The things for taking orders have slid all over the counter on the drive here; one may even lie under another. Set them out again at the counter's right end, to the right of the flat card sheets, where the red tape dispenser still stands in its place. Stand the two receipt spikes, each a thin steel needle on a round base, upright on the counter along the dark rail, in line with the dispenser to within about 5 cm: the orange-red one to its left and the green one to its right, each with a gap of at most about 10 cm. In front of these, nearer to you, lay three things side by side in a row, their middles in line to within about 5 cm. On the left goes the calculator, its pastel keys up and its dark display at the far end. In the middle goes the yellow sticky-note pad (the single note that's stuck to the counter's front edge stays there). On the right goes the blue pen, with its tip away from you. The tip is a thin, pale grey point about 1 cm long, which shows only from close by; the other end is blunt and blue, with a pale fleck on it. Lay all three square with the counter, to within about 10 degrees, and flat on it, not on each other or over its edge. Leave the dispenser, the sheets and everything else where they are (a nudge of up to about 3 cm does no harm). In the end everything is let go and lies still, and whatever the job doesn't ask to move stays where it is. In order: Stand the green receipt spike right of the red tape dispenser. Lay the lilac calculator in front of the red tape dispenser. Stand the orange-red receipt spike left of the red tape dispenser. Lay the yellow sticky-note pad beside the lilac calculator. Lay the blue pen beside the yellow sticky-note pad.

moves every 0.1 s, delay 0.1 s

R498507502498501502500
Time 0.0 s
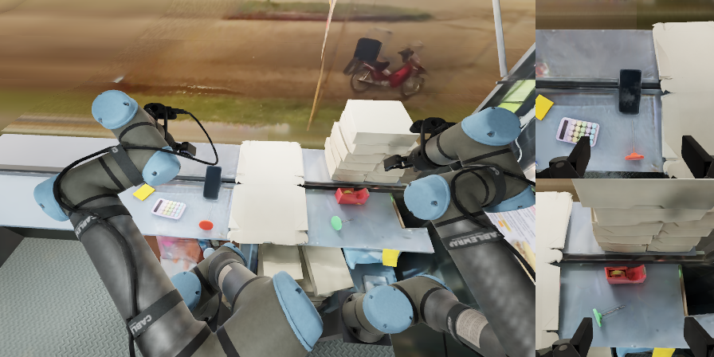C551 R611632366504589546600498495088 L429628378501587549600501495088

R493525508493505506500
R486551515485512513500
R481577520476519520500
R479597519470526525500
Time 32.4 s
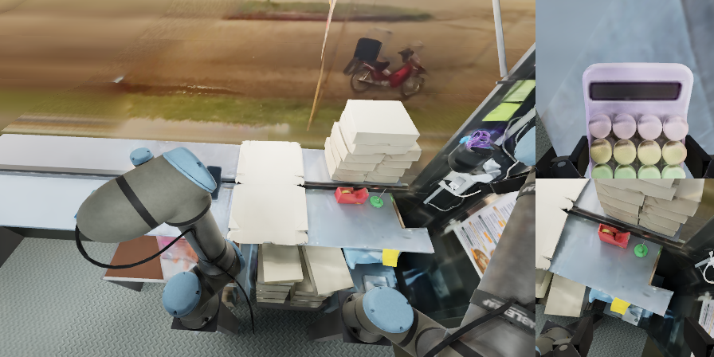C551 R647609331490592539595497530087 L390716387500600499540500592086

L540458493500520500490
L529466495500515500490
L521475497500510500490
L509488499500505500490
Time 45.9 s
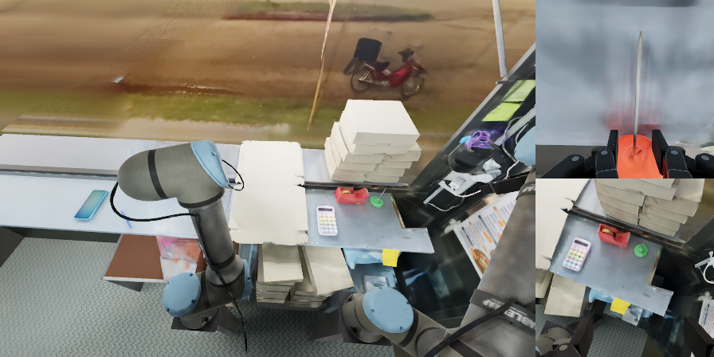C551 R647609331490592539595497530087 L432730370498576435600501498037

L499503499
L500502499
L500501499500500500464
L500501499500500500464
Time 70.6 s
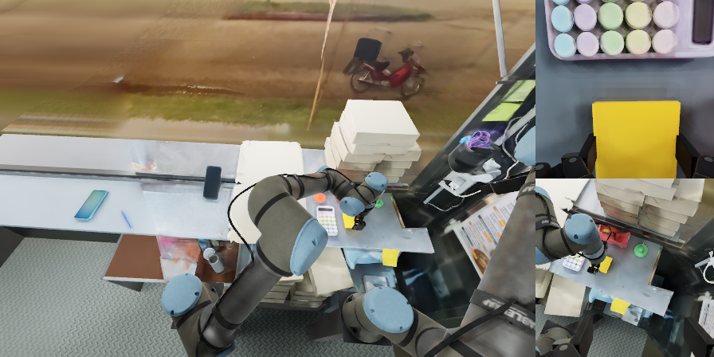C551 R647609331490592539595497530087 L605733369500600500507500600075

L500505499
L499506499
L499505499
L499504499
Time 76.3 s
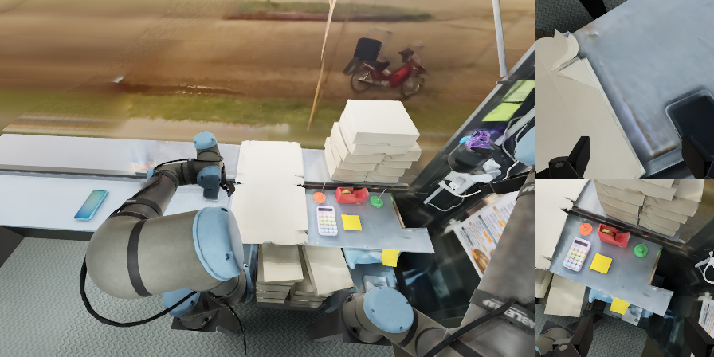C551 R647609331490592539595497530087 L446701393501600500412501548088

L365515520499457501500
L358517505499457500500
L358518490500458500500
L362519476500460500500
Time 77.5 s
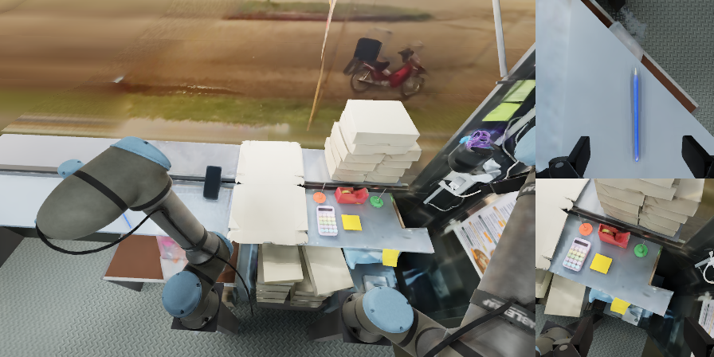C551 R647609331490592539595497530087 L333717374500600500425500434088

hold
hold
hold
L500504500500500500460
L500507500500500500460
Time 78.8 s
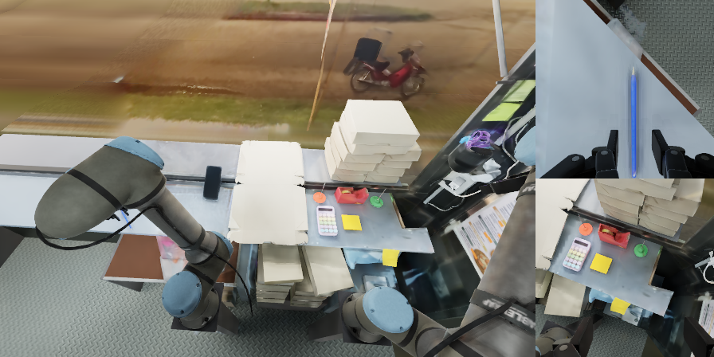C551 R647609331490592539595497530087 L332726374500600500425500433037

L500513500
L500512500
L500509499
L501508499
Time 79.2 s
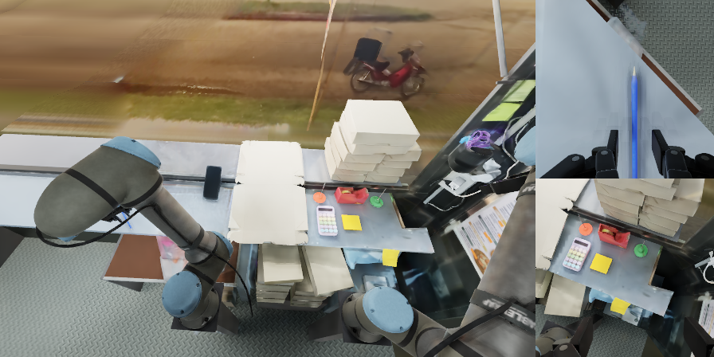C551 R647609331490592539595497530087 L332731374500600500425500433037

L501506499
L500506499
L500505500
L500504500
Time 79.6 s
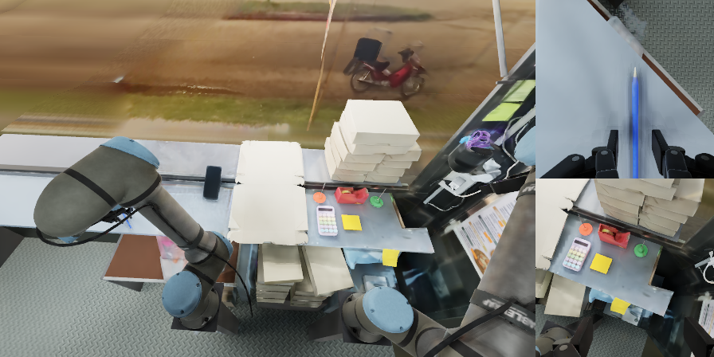C551 R647609331490592539595497530087 L332733374500600500425500433037

L500502500
L501501499
L501501499500500500464
L501501499500500500464
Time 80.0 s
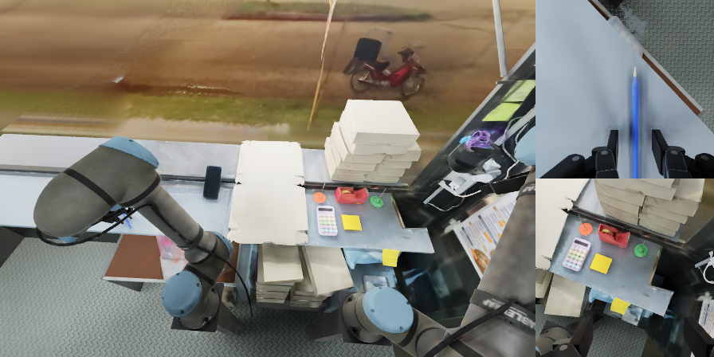C551 R647609331490592539595497530087 L332734374500600500425500433036

L500500500500500500465
L500500500500500500483
hold
hold
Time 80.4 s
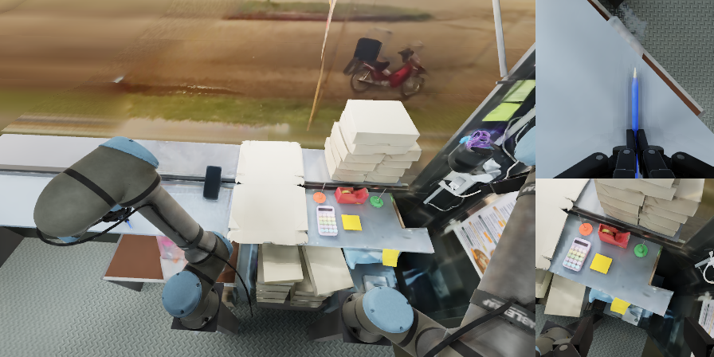C551 R647609331490592539595497530087 L332734374500600500425500433005

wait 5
L500497500
L500495500
L502482500500501500496
L504470500500502500496
L516457500500508500496
L526454500500512500496
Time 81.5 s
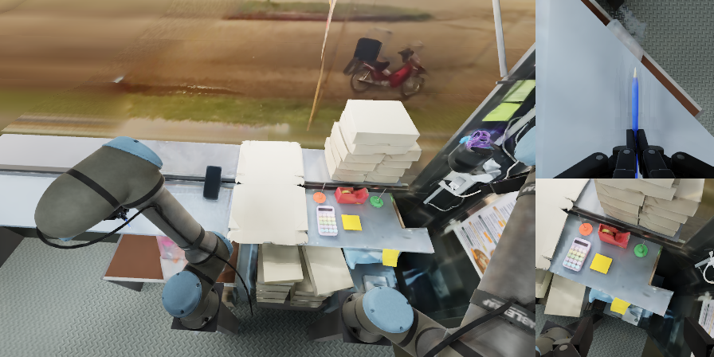C551 R647609331490592539595497530087 L334727374500600499424500435005

L537453499500517500496
L540455498500518500496
L542456498501519500496
L540457499501518500496
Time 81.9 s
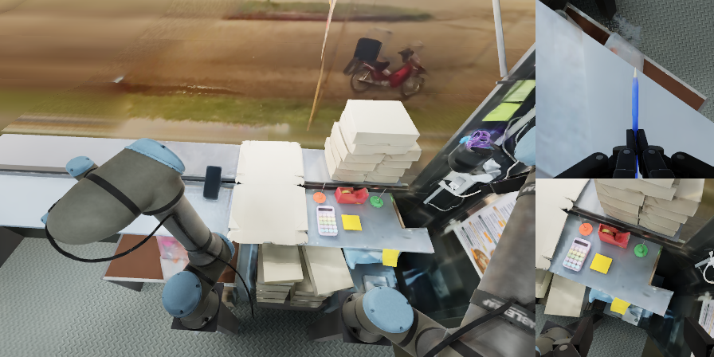C551 R647609331490592539595497530087 L346710373500600499413500451005

L531467499500514500496
L523476500500510500496
L511490499500505500496
L505495500
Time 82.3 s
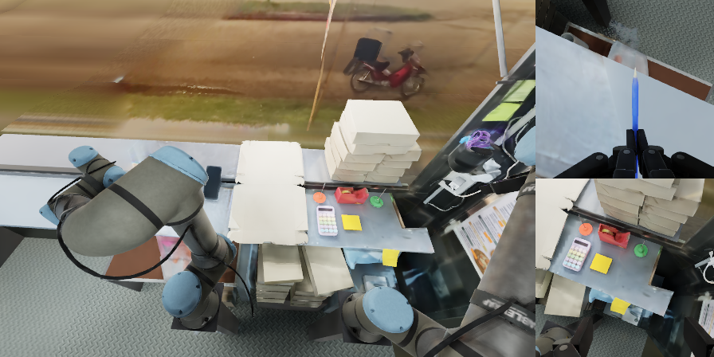C551 R647609331490592539595497530087 L356699373500600500406500466005

hold
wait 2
L504500503500501500496
L514500511500506500496
L529499523500512500496
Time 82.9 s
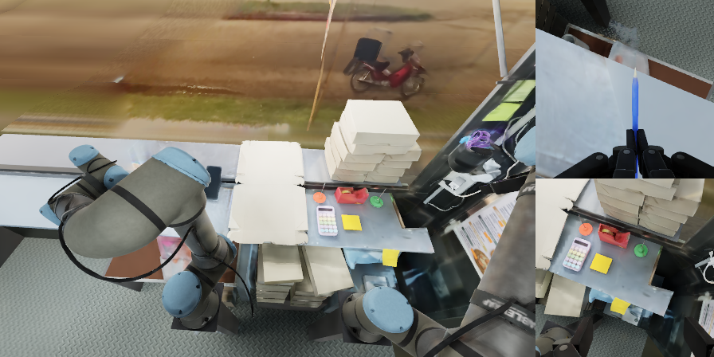C551 R647609331490592539595497530087 L358699374500600500405500468005

L546499533500519500496
L562499540500525500496
L577498544500530500496
L592498544500535500496
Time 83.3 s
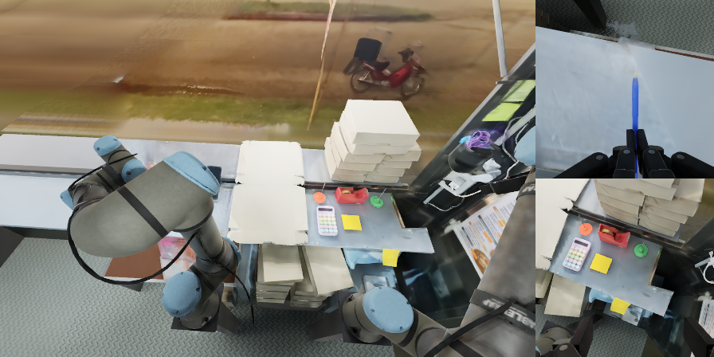C551 R647609331490592539595497530087 L375698385500600500400500492005

L606498541500538500496
L617498534500541500496
L626498523500543500496
L631498511500545500496
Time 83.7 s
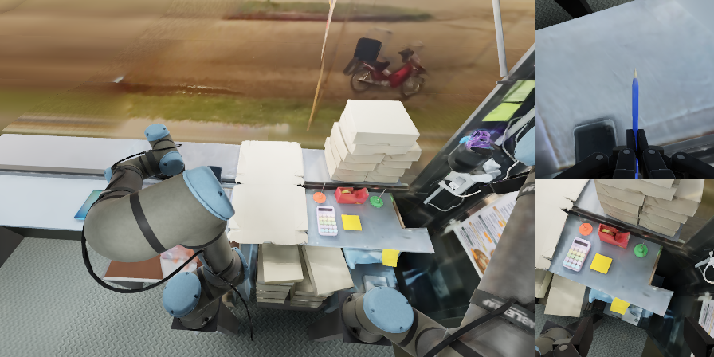C551 R647609331490592539595497530087 L413698400500600500408500540005

L633498497500546500496
L632498484500545500496
L627498472500544500496
L619498461500543500496
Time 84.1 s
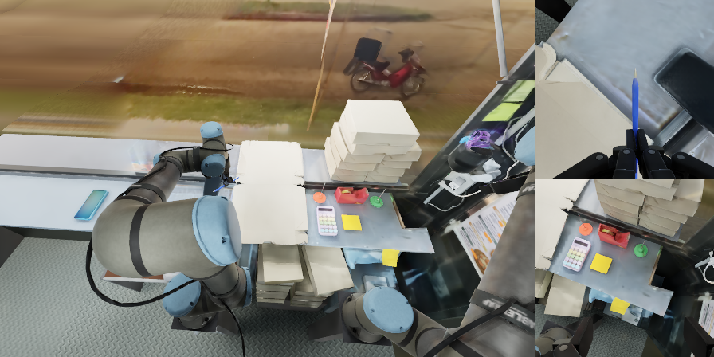C551 R647609331490592539595497530087 L461697398500600500444500583005

L608498453500541500496
L595498448500538500496
L582499447500534500496
L567499449500529500496
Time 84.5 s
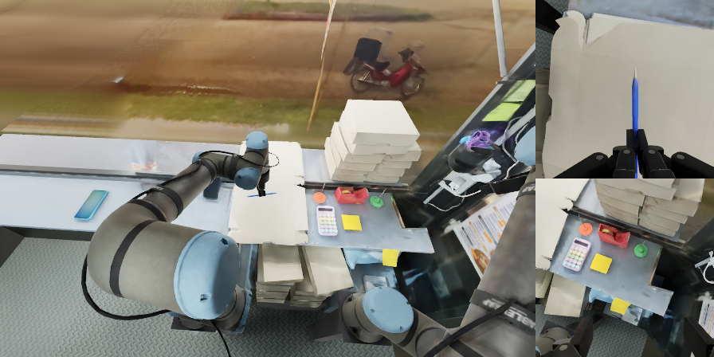C551 R647609331490592539595497530087 L499696382500600500491500600005

L552499455500524500496
L537499465500517500496
L522500478500511500496
L509500490500504500496
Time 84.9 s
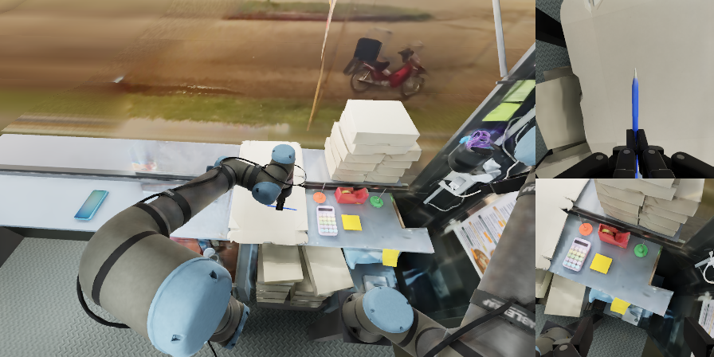C551 R647609331490592539595497530087 L517696367500600500520500598005

L502500497
hold
hold
hold
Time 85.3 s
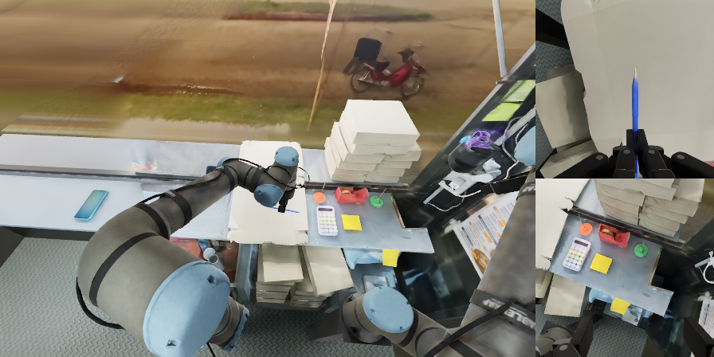C551 R647609331490592539595497530087 L519696366500600500522500598005

L504499502500502500496
L516498508500507500496
L534496517500515500496
L555496525500523500496
L573498528500529501496
L589504526500534501496
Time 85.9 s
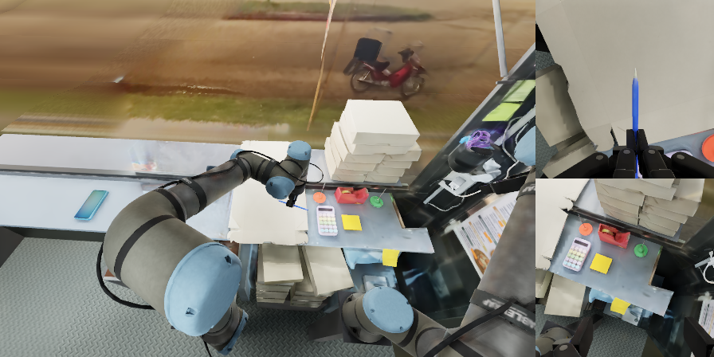C551 R647609331490592539595497530087 L532695372500600500541500591005

L601511521500538501496
L611520512500540500496
L616528502500541500496
L616535490500541500496
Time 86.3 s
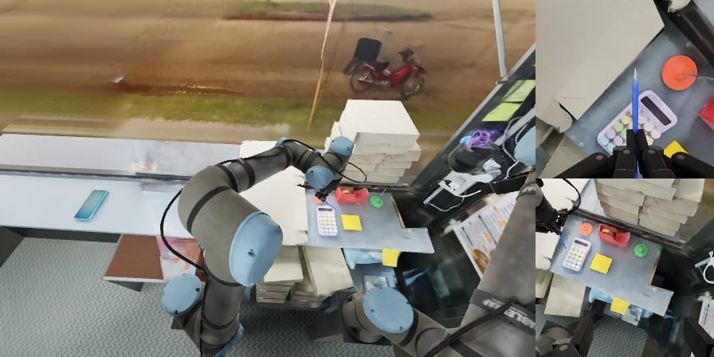C551 R647609331490592539595497530087 L569699378500600500578500562005

L611541479500540500496
L602544470500537500496
L588544465500533500496
L571541465500528501496
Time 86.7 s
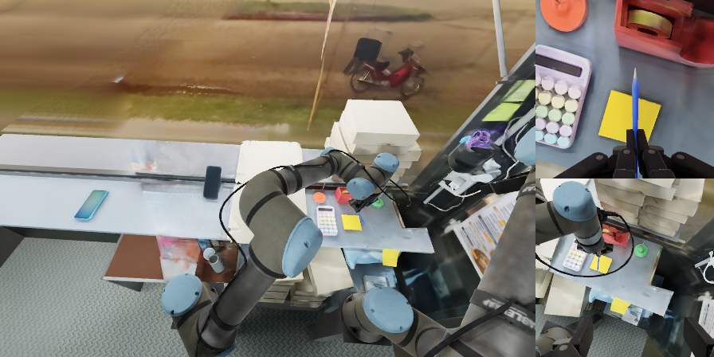C551 R647609331490592539595497530087 L608713371500600500598499518005

L552533470500521501496
L532522480500513501496
L514510491500506500496
L504503498
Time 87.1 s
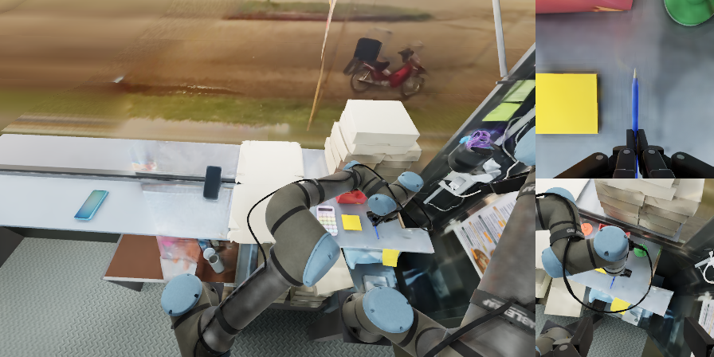C551 R647609331490592539595497530087 L626723361500600500600500494005

hold
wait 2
L500504503
L500506504
L500509507
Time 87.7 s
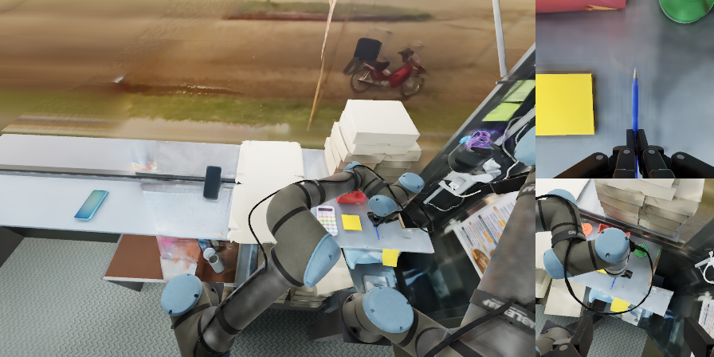C551 R647609331490592539595497530087 L627724361500600500600500493005

L501510509
L501511511
L501511511
L501511510
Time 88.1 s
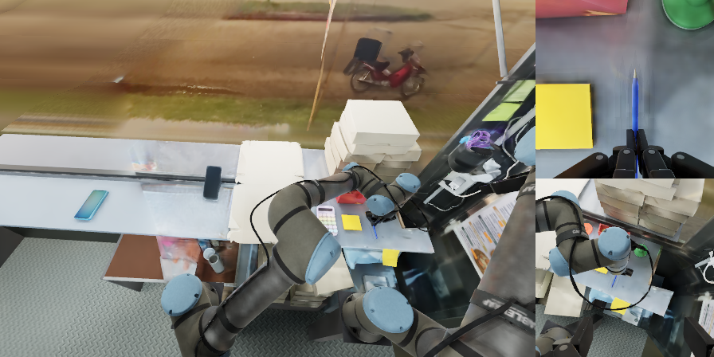C551 R647609331490592539595497530087 L627728364500600500600500493005

L501511510499500500496
L501509507
L500506505
L500505502
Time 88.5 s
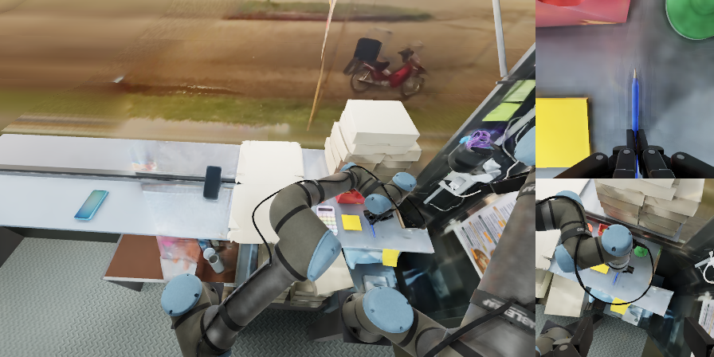C551 R647609331490592539595497530087 L627731367500600499600500493005

L500504502
L500505501
L500504500
L500503500
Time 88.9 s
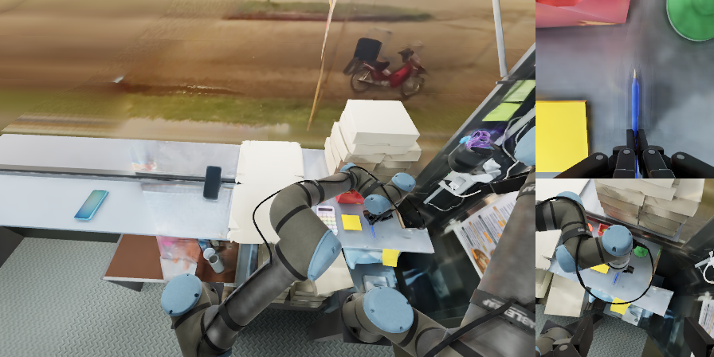C551 R647609331490592539595497530087 L627732367500600500600500493005

hold
L500501500500500500528
L500501500500500500528
L500501500500500500528
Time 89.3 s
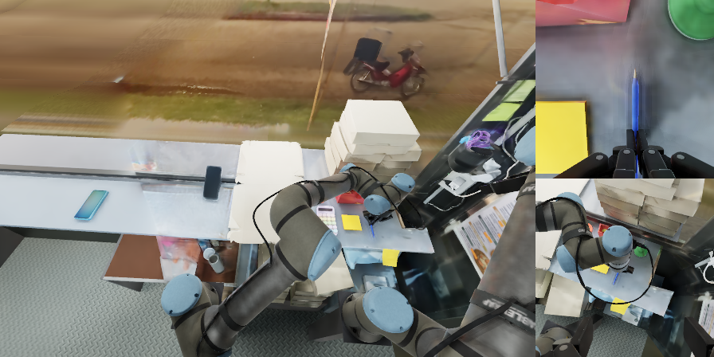C551 R647609331490592539595497530087 L627733367500600499600500493012

L500501500500500500514
hold
hold
hold
